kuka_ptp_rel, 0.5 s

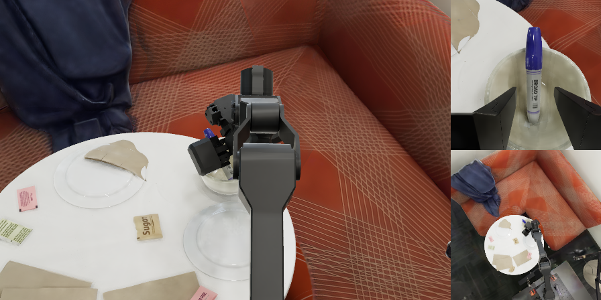R joints -23 153 114 -18 -16 -28, 579 -194 90, 59 6 -81, 15 -99 4, 39. Camera -289 177 969, 68 -28 -68, -38 -93 1

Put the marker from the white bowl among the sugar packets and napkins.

PTP_REL {A1 0.82, A2 6.57, A3 8.59, A4 -2.53, A5 0.58, A6 0.08}
GRIP(39.9)
